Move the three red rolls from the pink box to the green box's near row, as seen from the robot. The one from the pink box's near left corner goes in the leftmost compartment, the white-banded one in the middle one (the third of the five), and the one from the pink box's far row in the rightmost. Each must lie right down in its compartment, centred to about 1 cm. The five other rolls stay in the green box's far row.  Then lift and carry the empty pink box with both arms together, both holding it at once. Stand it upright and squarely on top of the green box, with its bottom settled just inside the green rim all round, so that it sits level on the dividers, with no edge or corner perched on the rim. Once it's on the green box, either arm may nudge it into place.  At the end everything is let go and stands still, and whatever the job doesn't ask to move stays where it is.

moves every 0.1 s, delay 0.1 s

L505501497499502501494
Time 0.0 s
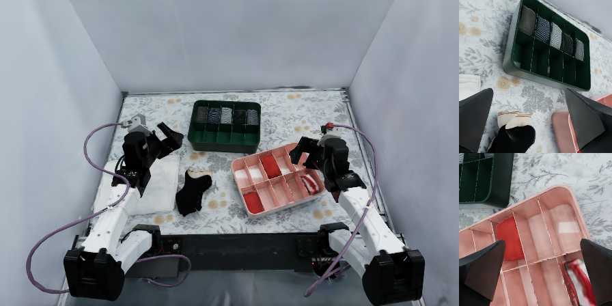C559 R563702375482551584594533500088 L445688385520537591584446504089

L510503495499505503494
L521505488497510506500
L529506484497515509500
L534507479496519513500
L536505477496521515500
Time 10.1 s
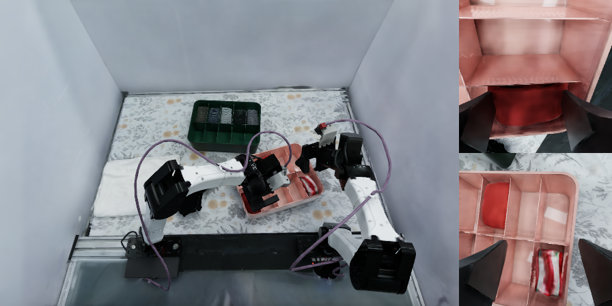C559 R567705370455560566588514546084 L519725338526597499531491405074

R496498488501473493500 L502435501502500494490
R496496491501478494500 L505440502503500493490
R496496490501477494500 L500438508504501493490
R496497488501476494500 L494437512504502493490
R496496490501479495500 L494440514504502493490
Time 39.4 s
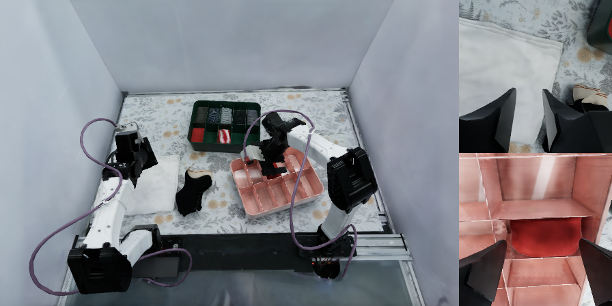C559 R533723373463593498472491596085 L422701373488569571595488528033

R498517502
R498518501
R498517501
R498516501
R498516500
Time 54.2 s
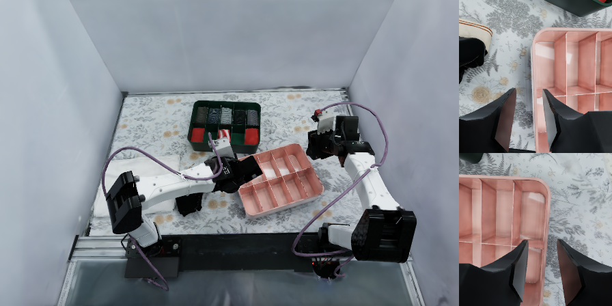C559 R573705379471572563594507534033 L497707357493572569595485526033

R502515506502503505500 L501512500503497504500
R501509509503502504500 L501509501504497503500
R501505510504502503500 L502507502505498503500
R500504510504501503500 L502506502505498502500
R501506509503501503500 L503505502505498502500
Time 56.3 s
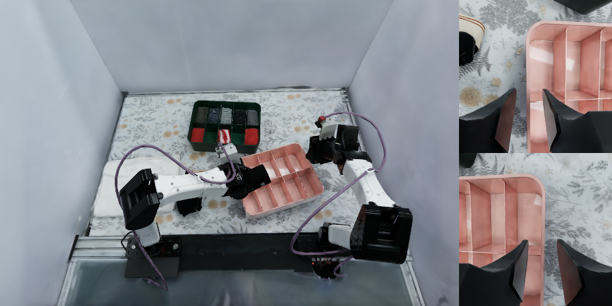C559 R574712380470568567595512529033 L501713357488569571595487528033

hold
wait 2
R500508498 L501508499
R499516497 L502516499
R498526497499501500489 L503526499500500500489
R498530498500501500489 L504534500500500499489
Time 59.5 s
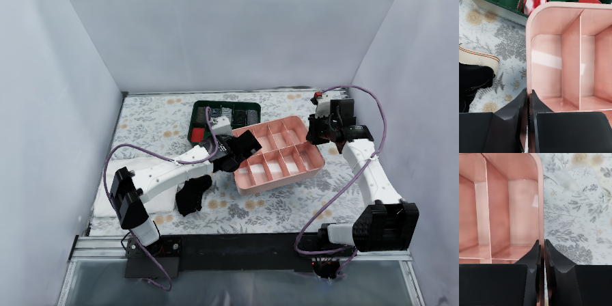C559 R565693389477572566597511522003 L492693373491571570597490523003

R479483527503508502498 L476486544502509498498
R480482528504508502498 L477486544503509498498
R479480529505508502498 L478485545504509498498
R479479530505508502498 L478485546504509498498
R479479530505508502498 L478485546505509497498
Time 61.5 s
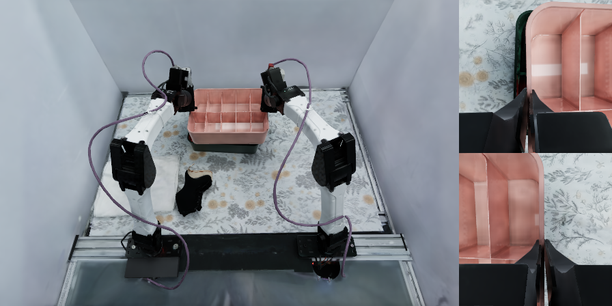C559 R533698427496572569599510495003 L459698432510572569599490495003

R493486512505504502498 L494491519504505497498
R492486512505503502498 L494491517504504497498
R493483513506503502498 L494488517505504497498
R495479513507503502498 L496485517506503497498
R496477513507503502498 L497483517506503497498
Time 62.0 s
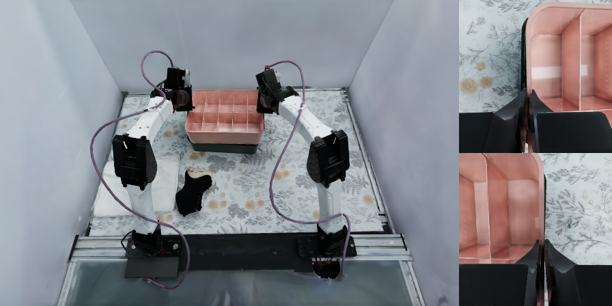C559 R531702429497574567599510494003 L456702434511573567599491495003

R496477514507503502498 L497482518507503497498
R495477514507502502498 L496483518507503497498
R496477512507502502498 L497483516506503497498
R498476509507502502498 L499481514506503497498
R499474508507503502498 L500479513506503497498
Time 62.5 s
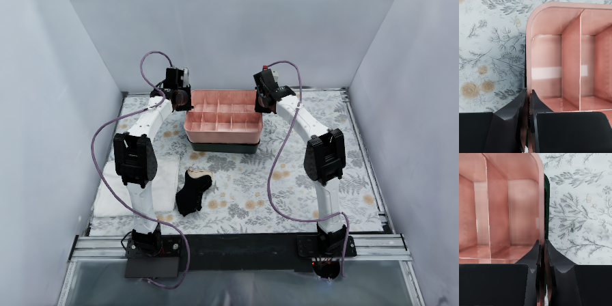C559 R530704431497574567599510493003 L455704436511573567599490494003

R499473508507502502498 L500478512507503497498
R499473508507502502498 L499478511506503497498
R499473508507502502498 L499478511506503497498
R499476507507502502498 L500480510506503497498
R500483505505501502498 L501487506504502497498
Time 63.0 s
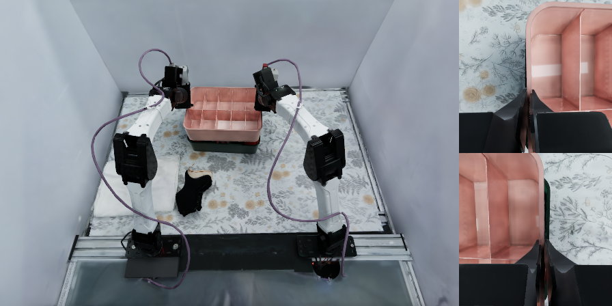C559 R529700432498571571599510493003 L455700439512570570599490492003

R500490501 L502495502502501497498
R499492500 L503496501
R500492501 L503496501
R500492500 L503497501
R500492500 L503497501
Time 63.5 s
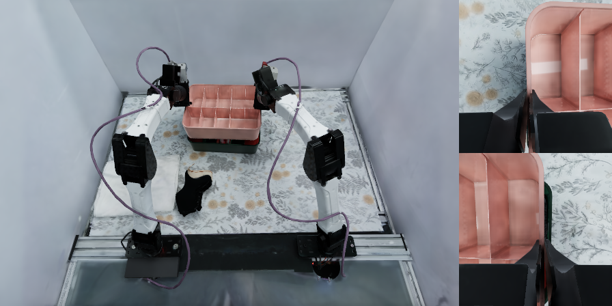C559 R529699432498570571599510492003 L454699439513570570599490492003

R500493500 L503497500
R500494500 L503498500
R499496500 L502498499
R499498500 L501500498
L501500498
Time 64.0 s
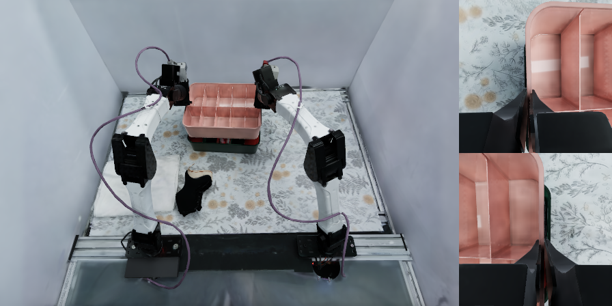C559 R530698432499569572599510492003 L455699440515569571599488490003

L500500497
L500500497
L500500497
L500501497
L500500497
L500501497
L500501498
L500500498
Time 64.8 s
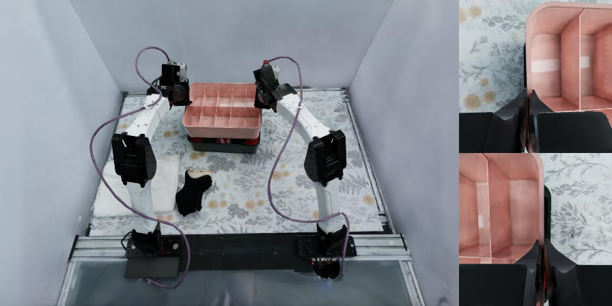C559 R530698432498569572599511492003 L455699440515569571599488491003

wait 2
R500504498 L501503498499501501498
R501508496499501500498 L501507497
R502514495 L502512497
R502517495499502500498 L501516498
R502518497 L501516501
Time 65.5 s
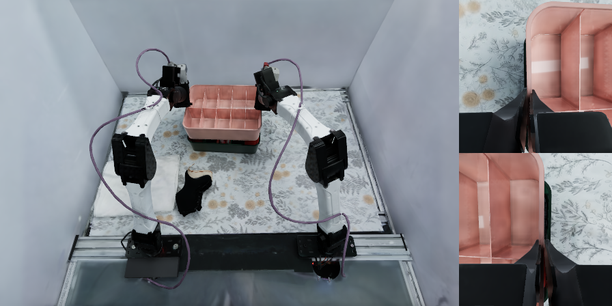C559 R530701431497570571599512492004 L455702438515570570599488491003

R501516500 L500513502
R500512502 L501509504
R500507503502502499498 L500504504503501500498
R501509502 L501507504
R501511501 L501510505
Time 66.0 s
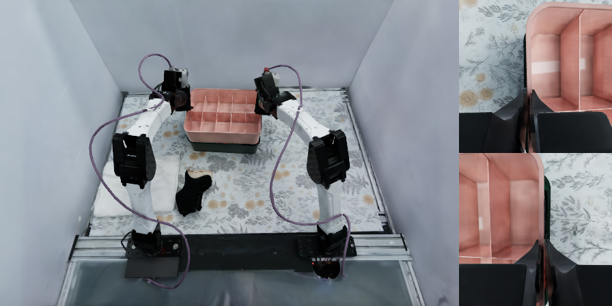C559 R530704430496569572599513492004 L455704438514569571599488491003

R501515501 L502513505
R501517500 L502515505
R501515500 L502513505
R502512500499502498498 L502511505
R502510500499502498498 L502509505
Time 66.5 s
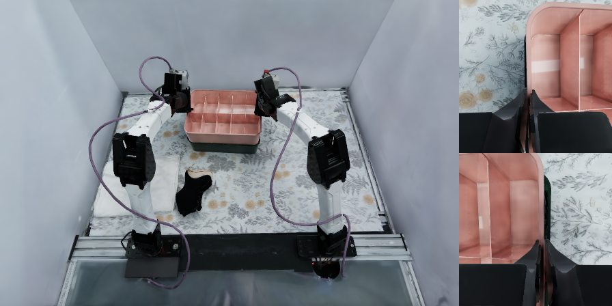C559 R530707431496569573599513492004 L455706438514569571599488492004

R502509500499502498498 L502508504
R502509500499502498498 L502508505
R502509500499502498498 L502508504
R502508500499502498498 L502507504
R502508499499502498497 L502507504
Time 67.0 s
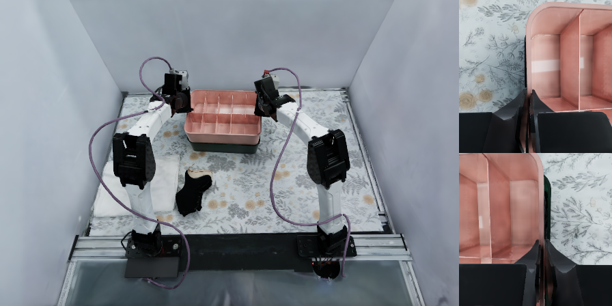C559 R530707431496568573599513492004 L455707438514569571599488492004

R501508499499502498498 L502507504
R501508498 L501507503
R501507499 L500504501
R501506499 L499502500
R500505499 L499502500
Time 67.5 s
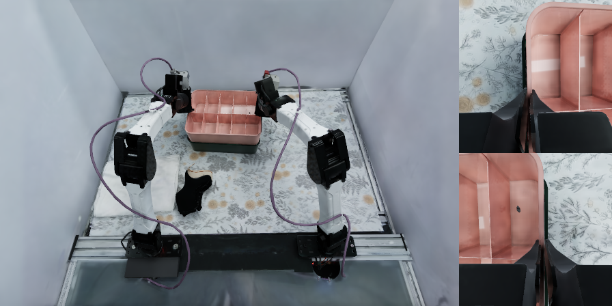C559 R530707431498568573599512491004 L456708439516568571599487490004

R500505499 L499501500
R500505499 L499501500
R501505499
R500505499
R501505499
R501505499
R501505499
R500504499
R500504499 L499501499
R500503499 L499501499
R500503499 L499501498
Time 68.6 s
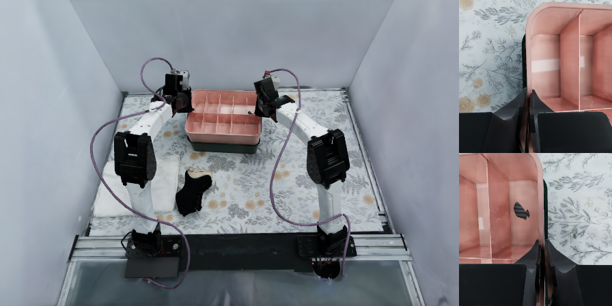C559 R530708431499568573599513490004 L456708439516568571599488490004

R500503499 L499501498
R500503499 L499501498
R500502499 L499501498
R500502499 L499501498
R500502499 L499501498
R501502499 L499501498
R500502499 L499501498
R500502499 L499501498
L499501498
L499501499
R501502499499499499528 L499501499499500500528
R500501499499499499528 L499501499499500500528
R501501499499499499524 L499501499499500501524
R502501498499498497500 L498499502
R502500498499498497500 L498498503
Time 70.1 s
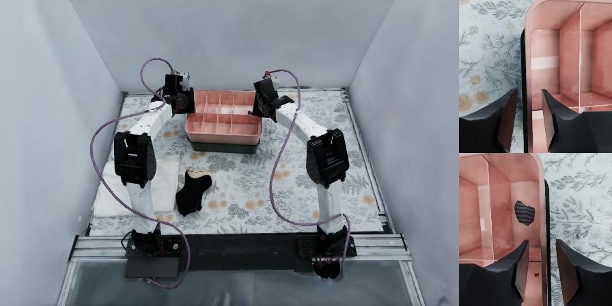C559 R530708431498568573598515489030 L456709438517570569599487490030

R503500498499498497500 L498497504
R503500498499498497500 L499497504
R502500498499498498500 L499497504
R502500498 L499497503
R503490499 L498487503
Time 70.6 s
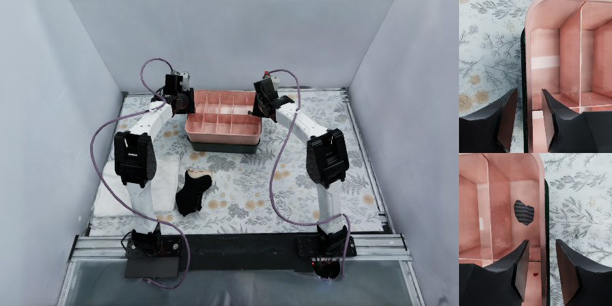C559 R530709431498569573599513490030 L456709438517570569599487490030

R504480500 L497477504
R505467500 L496465503
R506460500 L494460500
R511458490 L487461489
R516459482 L482464480496501501500
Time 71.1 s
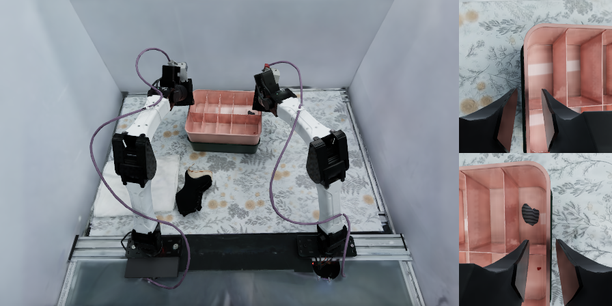C559 R529696431497568574599513492030 L455694441516566573599487490030

R521466475497501498500 L480472473495501501500
R522461473 L481469469496501501500
R518462481 L490469475
R513469488503502502500 L498470481502503500500
R510479494503502502500 L502476488503503500500
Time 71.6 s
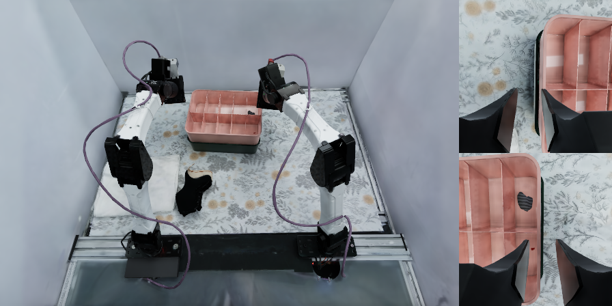C559 R533689425498570571599511492030 L448690436513570570599488493030

R508487497 L503483490502503499500
R507489498 L503485491502503499500
R507488498 L503485492502503499500
R507489498 L502486493502503499500
R504490498 L501490495
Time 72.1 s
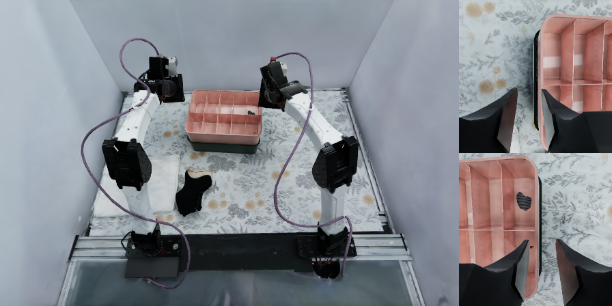C559 R535687425498570572599512491030 L449687434515569571599488491030

R502494498 L501497497
L500503499
R499506500 L499506500
R499508500 L499506500
R499508500 L499506501
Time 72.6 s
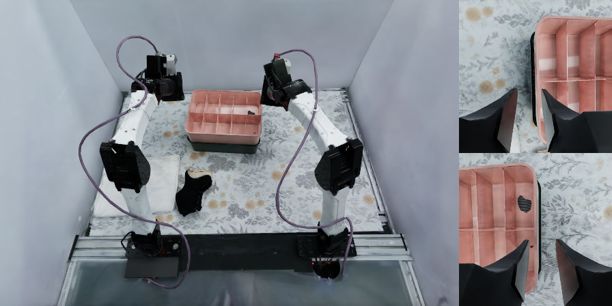C559 R535684424498568573599513491030 L449684433517568571599487489030

R499507500 L499506501
R499505501 L499506501
R498503501 L499505500
R498503501 L499505500
R498503501 L500505501
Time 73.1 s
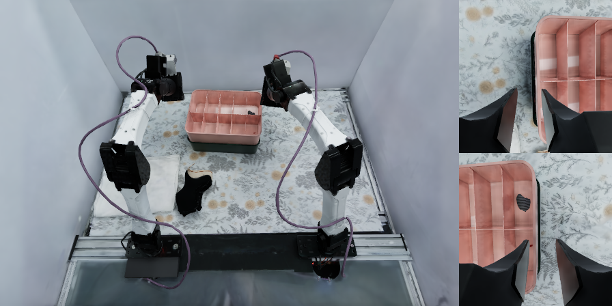C559 R536685424498569573599513491030 L449685433517568571599487489030

R499503501 L500504501
R499503501 L500503501
R499503501 L500503501
R499503501 L500503501
R499503501 L500502501
R499502501 L500502501
R499502501 L500502501
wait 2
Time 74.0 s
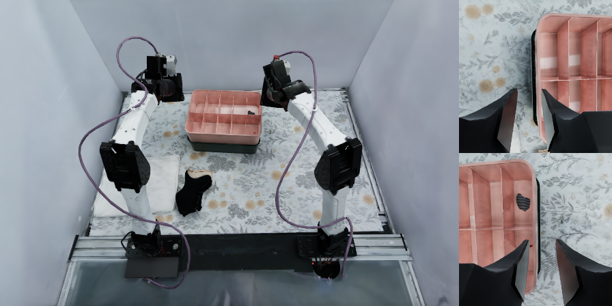C559 R535686424498569572599512491030 L449685433517569571599487489030

hold
hold
hold
hold
hold
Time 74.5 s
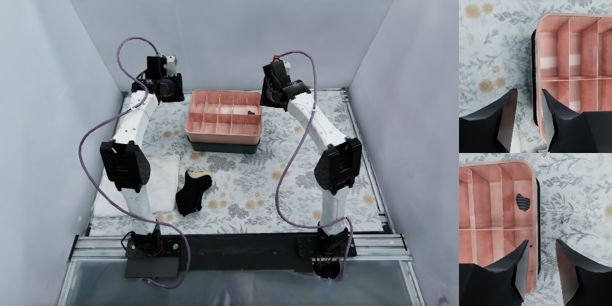C559 R535686424498569572599512491030 L449686433517569570599487489030

hold
hold
hold
hold
hold
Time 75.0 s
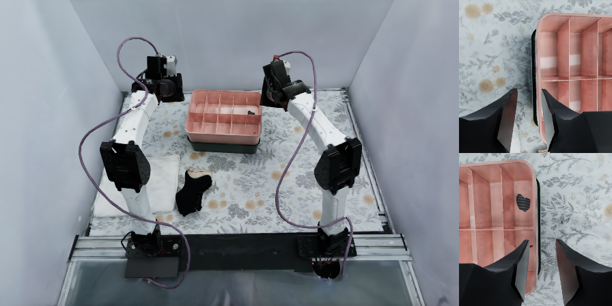C559 R535686424498569572599512491030 L449686433517569570599487489030

hold
hold
hold
hold
hold
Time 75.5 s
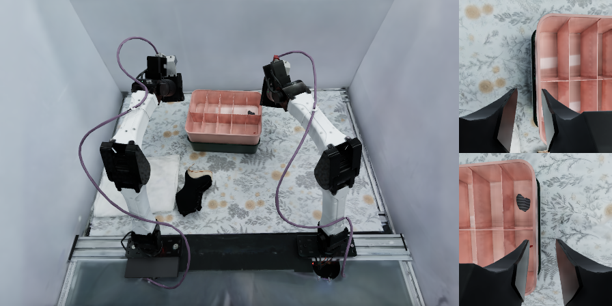C559 R535686424498569572599512491030 L449686433517569571599487489030

done
